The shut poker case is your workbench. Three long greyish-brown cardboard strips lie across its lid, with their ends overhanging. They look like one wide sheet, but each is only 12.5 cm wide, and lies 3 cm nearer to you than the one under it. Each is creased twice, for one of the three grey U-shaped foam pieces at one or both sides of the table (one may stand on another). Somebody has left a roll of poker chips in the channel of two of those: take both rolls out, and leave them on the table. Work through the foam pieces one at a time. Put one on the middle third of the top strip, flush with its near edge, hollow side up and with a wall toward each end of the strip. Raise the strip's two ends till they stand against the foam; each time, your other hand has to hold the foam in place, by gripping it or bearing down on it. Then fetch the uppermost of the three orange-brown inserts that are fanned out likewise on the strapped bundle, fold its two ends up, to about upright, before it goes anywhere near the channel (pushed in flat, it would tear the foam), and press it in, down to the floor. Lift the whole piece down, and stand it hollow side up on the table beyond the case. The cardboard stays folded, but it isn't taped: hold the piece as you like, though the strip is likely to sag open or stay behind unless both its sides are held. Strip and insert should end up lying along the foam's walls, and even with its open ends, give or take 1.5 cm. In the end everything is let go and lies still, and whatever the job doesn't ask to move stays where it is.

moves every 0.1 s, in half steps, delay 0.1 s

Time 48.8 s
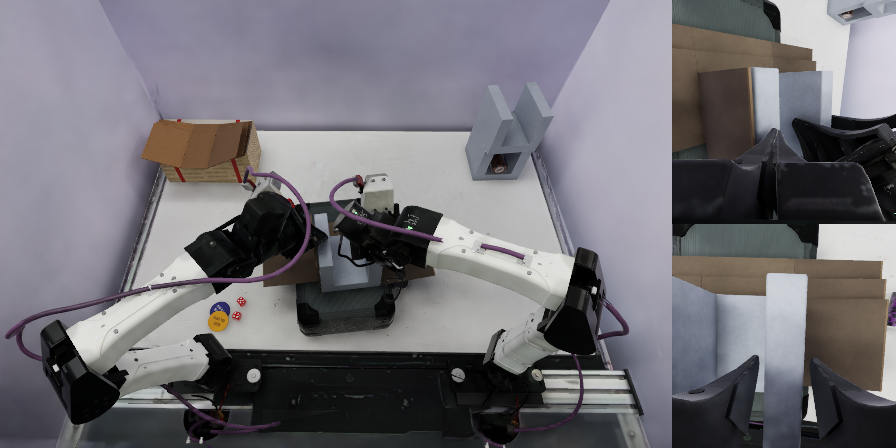C558 R517690359493571570599499511048 L493682359549556567572430506000

R507428496497500497500 L490520496496498507500
R496410499499500501500 L490520496495498509500
R489424497495494514500 L490520496495498509500
R488444492489488523500 L490520496495500509500
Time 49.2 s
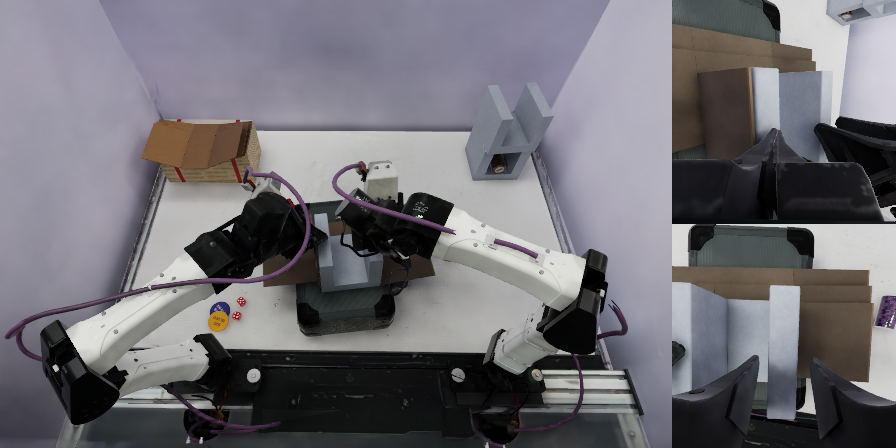C558 R516677359490570571599502512048 L493682359549556567571430506000

R536480488486484544483 L490520496495500509500
R585490486485482565483 L490520496495500509500
R628508484482484574476 L491520495495500509500
R624506477484482578487 L491520495495500509500
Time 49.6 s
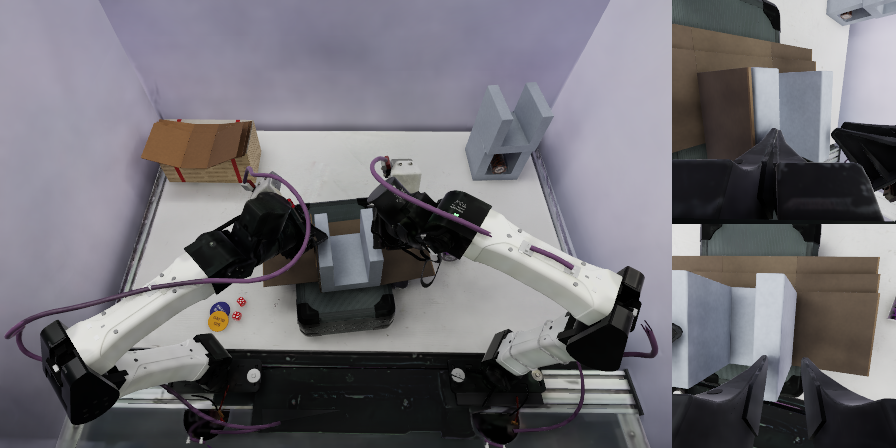C558 R532680356474573563596524511029 L493682359549556567571430506000

R586510474486474573482 L491520495495500509500
R564526470483466564489 L491520495495500509500
R552532475486464564483 L491520495495500509500
R549532477493464568489 L491520495495500509500
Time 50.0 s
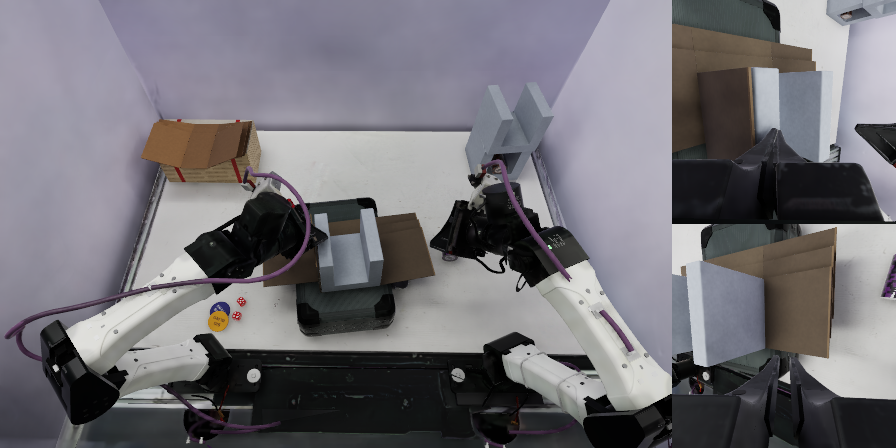C558 R552684354454566559584553506005 L493682359549556567571430506000

R542560485502464565500 L490520496495500509500
R537580493512466563500 L490520496495500509500
R524604501514470549500 L490520496495500509500
R522612512515480536500 L491520495495500509500
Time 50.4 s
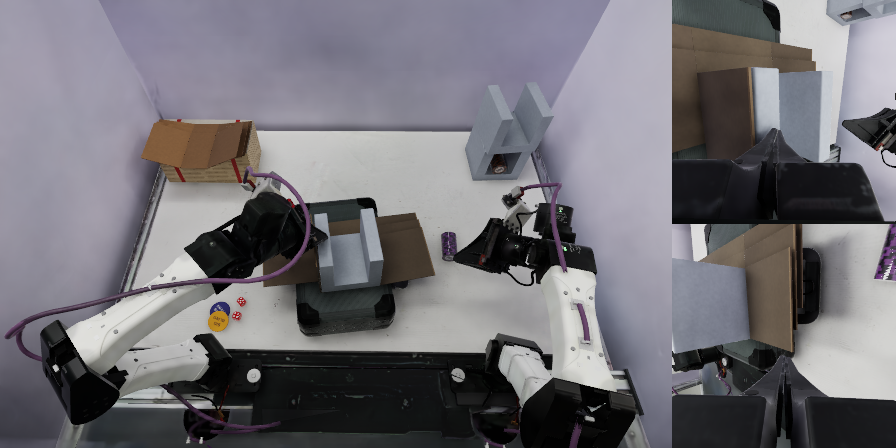C558 R564701352436556552567574502000 L493682359549556567571430506000

R508598518515490522500 L491520495495500509500
R501584520513498515500 L491520495495500509500
R479542519512502511500 L491520495495500509500
R465512517507504513500 L491520495495500509500
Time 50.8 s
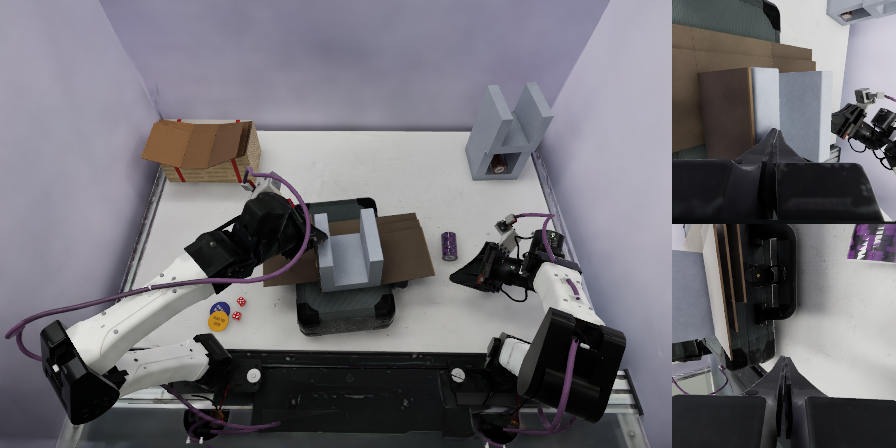C558 R564720352431553549561579501000 L493682359549556567571430506000

R448484514506504511500 L491520495495500509500
R444476513506506508500 L491520495495500509500
R443480502504502507500 L491520495495500509500
R442486492502498507500 L491520495495500509500
